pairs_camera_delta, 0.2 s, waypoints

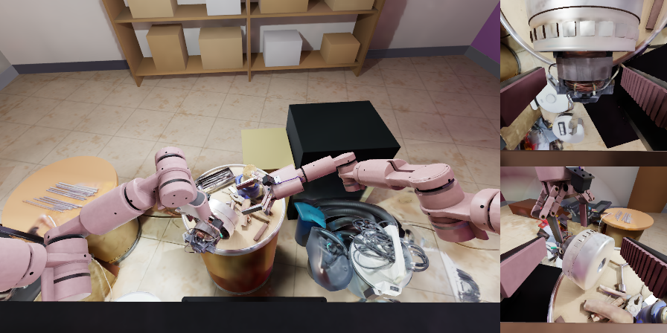R -34 101 713, -92 38 12, -22 -74 64, 81. L -140 179 724, 4 58 81, 90 33 -28, 81. Base. Camera 795, -1 -65 -76

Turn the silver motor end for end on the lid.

R: position x=-2 y=+1 z=+1 rotation rx=+0.0 ry=-0.6 rz=+0.0 | L: position x=+0 y=+1 z=+2 rotation rx=-0.1 ry=-0.1 rz=+0.0 | base forward=+0 left=+0 turn_left=+0.0
